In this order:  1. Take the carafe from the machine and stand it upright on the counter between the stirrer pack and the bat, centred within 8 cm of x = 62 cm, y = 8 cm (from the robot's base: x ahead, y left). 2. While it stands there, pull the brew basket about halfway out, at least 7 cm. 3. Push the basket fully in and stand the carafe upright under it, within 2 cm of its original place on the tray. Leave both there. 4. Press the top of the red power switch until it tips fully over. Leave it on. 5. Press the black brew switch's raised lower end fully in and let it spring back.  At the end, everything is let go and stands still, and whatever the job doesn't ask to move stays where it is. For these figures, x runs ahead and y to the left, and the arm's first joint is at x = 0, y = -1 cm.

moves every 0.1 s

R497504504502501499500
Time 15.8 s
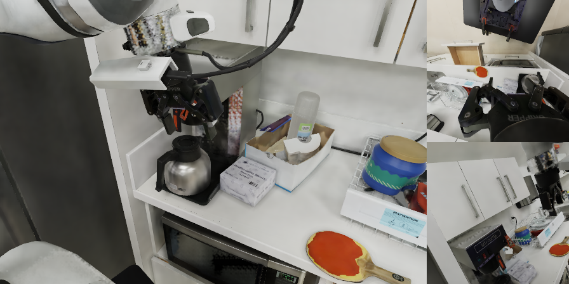C533 R494574362524597503416519550087e437517247

R495507508503501499500
R489515517507503497500
R482523525510505496500
R477528530512506496492
R476531531513506495492
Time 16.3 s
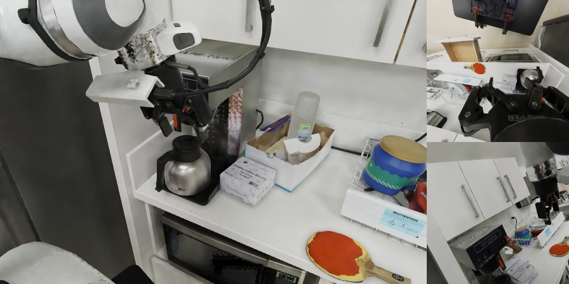C533 R490580370529595511418518554082e436517247

R476531531513506495494
R483523522510505497500
R483523522509504498500
R482524526510504498500
R479528531511504497500
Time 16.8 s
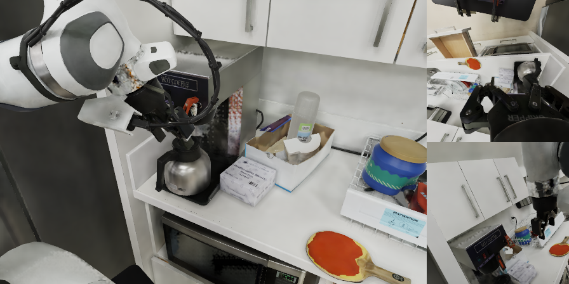C533 R483589380536591523422516560079e433518248

R483524525508504498500
R484525526507504498491
R485526529508504499491
R483529533508504498493
R487525526506503499500
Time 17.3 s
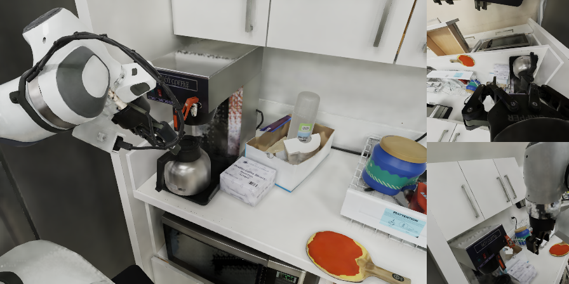C533 R476598389541586531424513564070e431516254

R486526527506503499500
R486526530507502499500
R483529534508502499500
R487524527505502499500
R487524529505502499492
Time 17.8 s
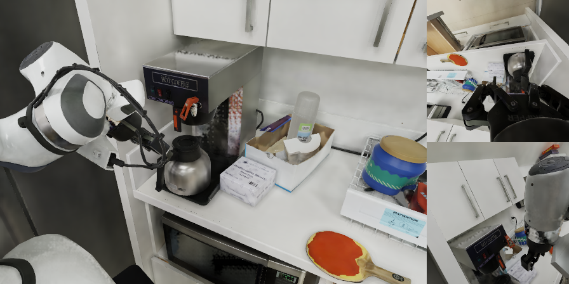C533 R470607398544582538425510565069e426515265

R485523533507502498492
R481526538508502498494
R485521530506502499500
R485521531506501499496
R483521533508501498500
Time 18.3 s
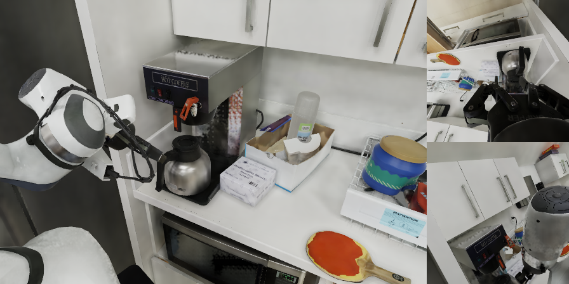C533 R465616408546576545426506567060e419517276

R482523535509501498500
R486520530507501497500
R491515527507502496500
R493511525507502496500
R494509523507502496500
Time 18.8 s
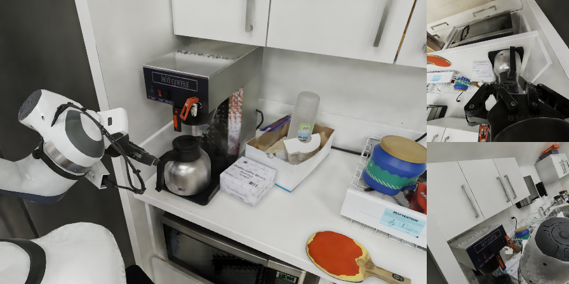C533 R459624416547572551426501567058e412523285

R496508520506501496500
R497506518505501496500
R499504516504501497500
R499504515504501497500
R499504515504501497500
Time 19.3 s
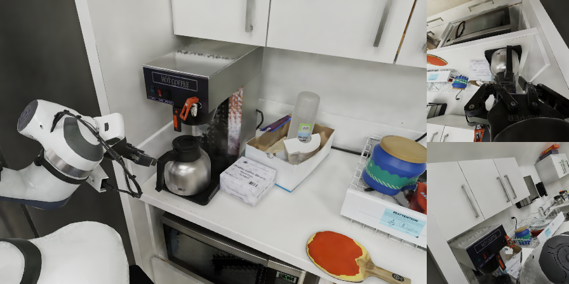C533 R457626420549569554426501567058e408528288

R498505515504502498500
R498505515504502498500
R499503513504502498500
R501501511503501498500
R502500509
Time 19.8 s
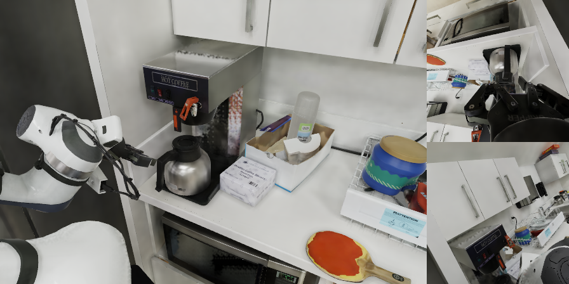C533 R456628422551567555426501567058e405531290

R502500508
R502500508
R501501508
R501501507
R501500505
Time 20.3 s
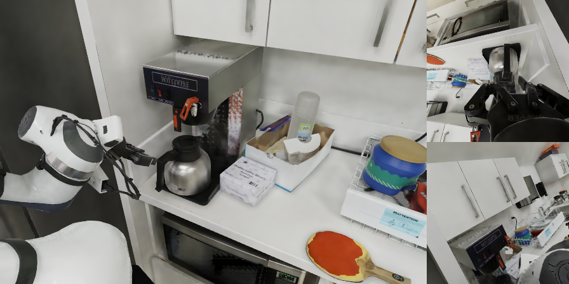C533 R456628423551566555426500568058e404532290

R500500503
hold
hold
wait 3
R505504505
R510509510
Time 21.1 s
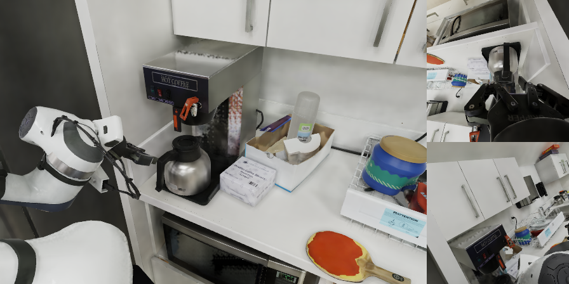C533 R457628424552565556427500568058e403534292

R517517520501500500500
R523522528
R519517524
R520518526501500498500
R519518528502499497500
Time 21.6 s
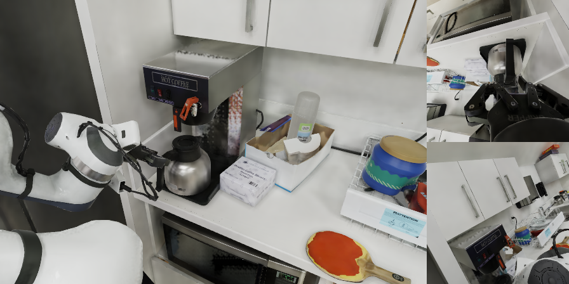C533 R464635432552565556427499569058e403538305

R516518526501498497500
R515516524501499498500
R512512521
R509510519
R504505513
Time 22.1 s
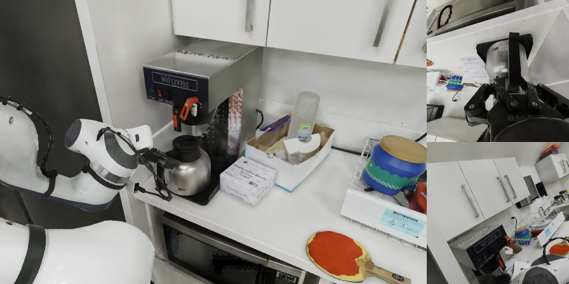C533 R470641438553564556427500569058e404543315

R501502509
R498499506
R497498504
R497498503
R498498503
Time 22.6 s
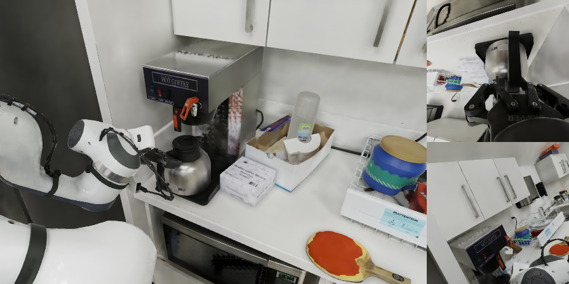C533 R471642440553564556427500568058e404544317

R498498502501499499460
R499498502500499499460
R500499501500499499460
R500499500500499499460
R500499500500499499464
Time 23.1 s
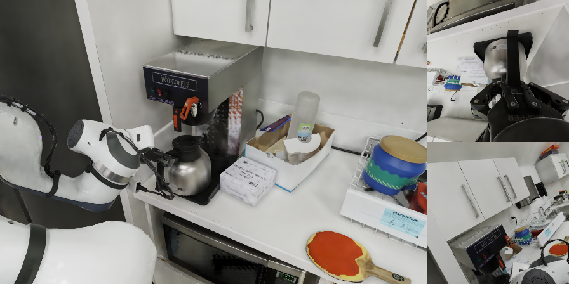C533 R471642440552563557426500568026e404544317

R500499500500500500473
R500499499500500500474
R500499499500500500474
R500499499500500500474
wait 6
R498494494
R495488488500499500490
R492485481500497500490
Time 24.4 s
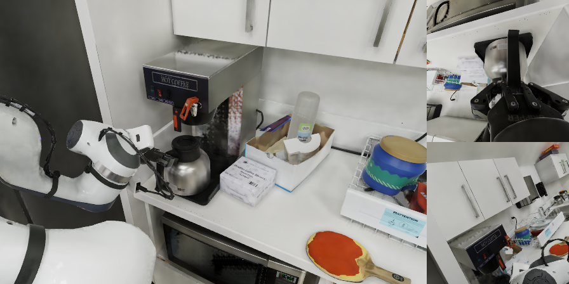C533 R470642439553563558426501567026e404544315

R491484477500497500490
R491484476500497501490
R494484480500497502490
R497484488501498502490
R499483492501498502490
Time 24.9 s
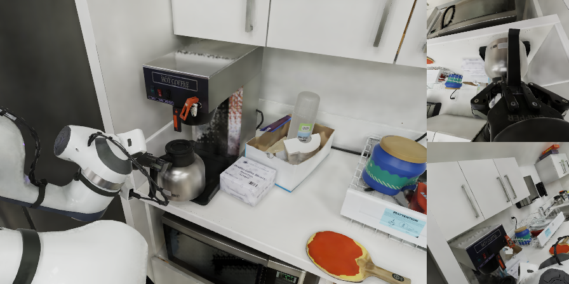C533 R466641432551563558424502565026e402542308

R500482494502498502490
R500482495502498502490
R499482494502498502490
R498482493501498502490
R498483495
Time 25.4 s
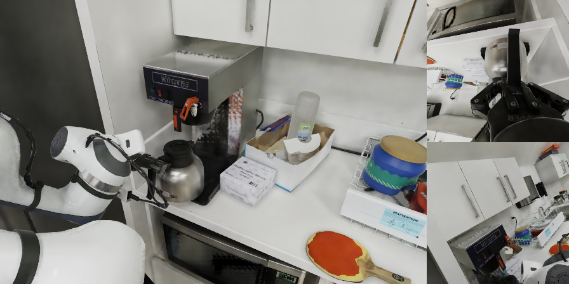C533 R466639429550563559423501564026e402540306

R499484497
R501485500
R502486502
R502486503
R502486503
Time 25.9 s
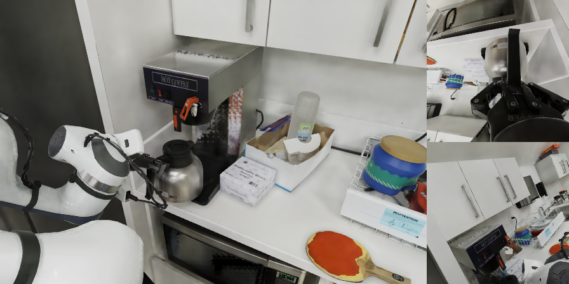C533 R465638428550563559423501564026e402539304

R501488503
R500492501
R499497500
hold
hold
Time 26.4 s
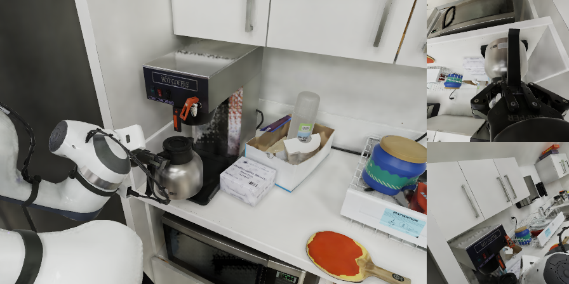C533 R466635428548564560422500563026e404536304

hold
hold
hold
hold
R508495494
R514489486501502499490
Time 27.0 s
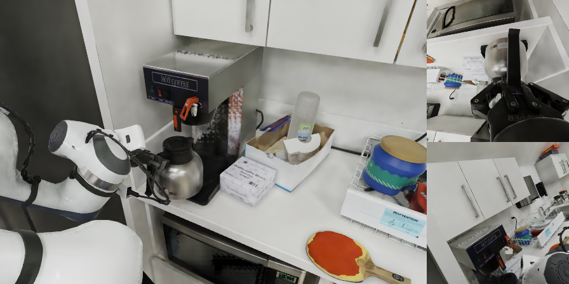C533 R466635428548564560422500563026e404536304

R524483478501504499490
R530478472500505499490
R530478472500505500490
R533480473499506501490
R536482474498508501490
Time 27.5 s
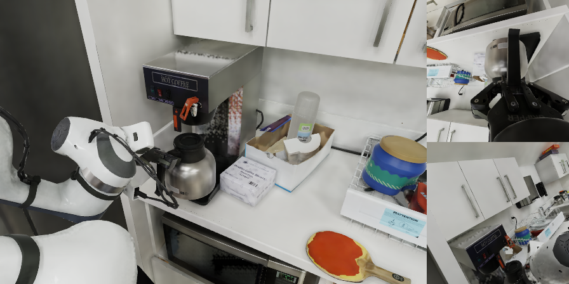C533 R477627419553561558426500567026e405533297

R539483475498509501490
R528489482498507501490
R529490485498507501490
R531489486498507501490
R538486485499508500490
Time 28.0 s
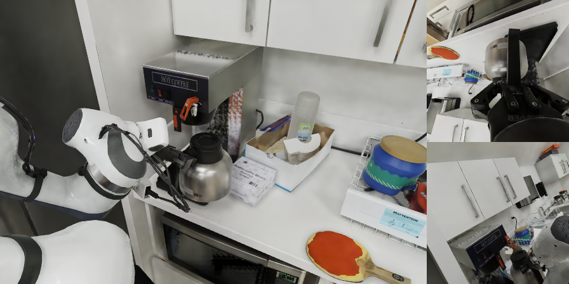C533 R489622413557562553432499574026e408528295

R530489488499506500490
R533491489499506500490
R536492491499507500490
R542491491499508500490
R549492494499508499490
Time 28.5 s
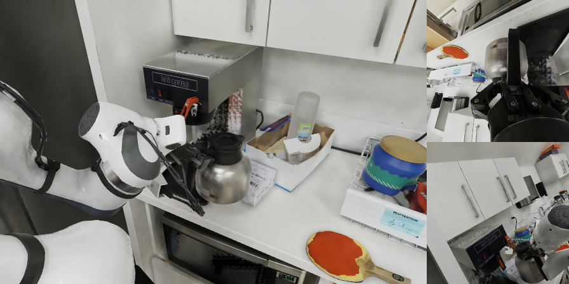C533 R502618407561563548439499579026e411525297

R553494496499508499490
R550495499499507499490
R550497503499506499490
R549498508500505499490
R545499511500504499490
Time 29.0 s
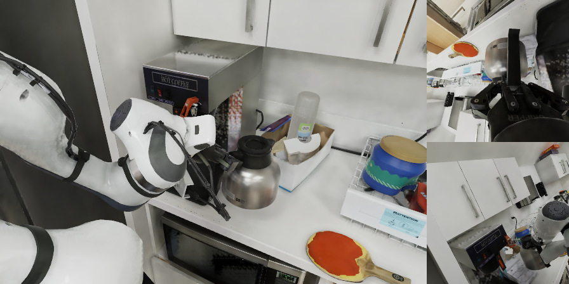C533 R519617403566563542447499585026e415524305

R546501514500504499490
R546503514500504499490
R544503515500504499490
R545504515500504499490
R546506516500504499490
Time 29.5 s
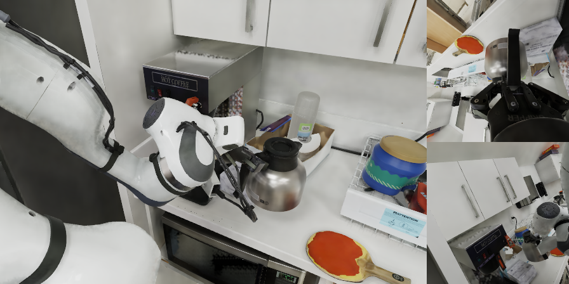C533 R538618403570562536454500589026e424524320

R543506516500504499490
R538517517500503500490
R533527518500503500490
R523527517
R516534516
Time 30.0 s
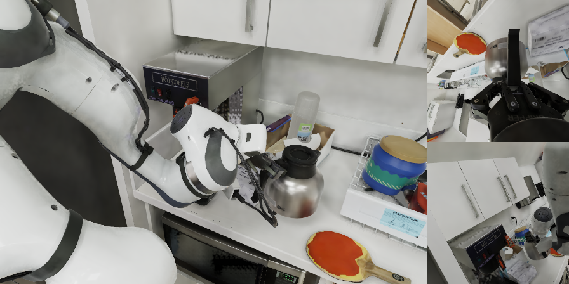C533 R550626404570563532459500591026e432527332

R510536516
R506535515
R505533514
R506528513501501498490
R507524513502502498490
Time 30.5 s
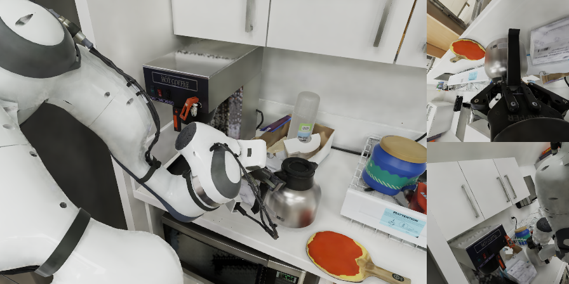C533 R551636405570564532458501591026e435534340

R507520513502502498490
R506514512503502499490
R506512511503501499490
R505512510503501500490
R505512509503501500490
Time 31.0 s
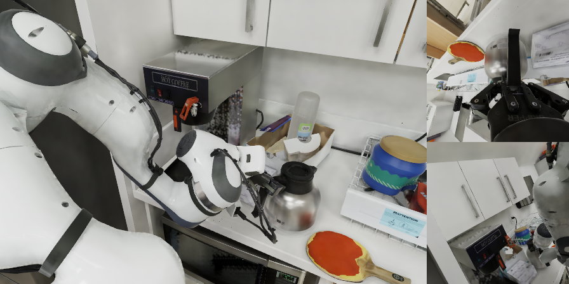C533 R551642407571563531458502591026e434539344

R505512508503502500490
R505513508503502500490
R504512508503502500490
R504510508503501500490
R504507508503501500490
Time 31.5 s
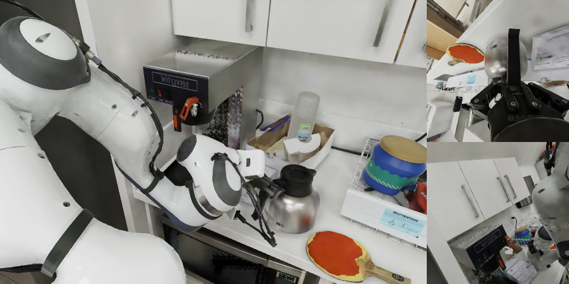C533 R551644407571563531458502591026e434541346

R504505507503502500490
R504504507503502500490
R504504507503502500490
R503504506
R503503504
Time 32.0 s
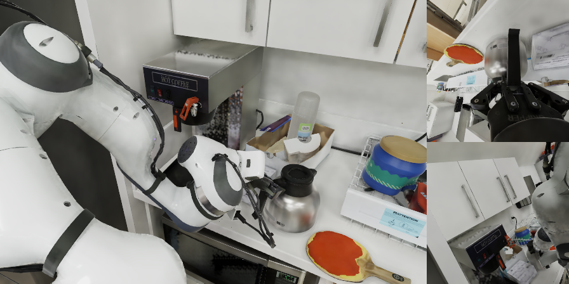C533 R552645408572562532459501591026e434543347

R502502502
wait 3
R499501499
R499501499
R499501499
R499501499
R499501499
R499501499
R499501499
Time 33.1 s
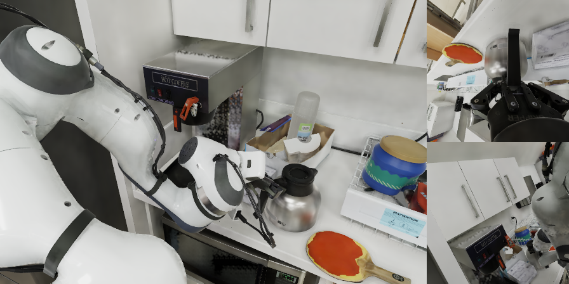C533 R553645409572561532459500591026e434545348

R499501499500500501528
R499501499500500501528
R499501499500500501528
R498503497499500501521
R498504497498500501512
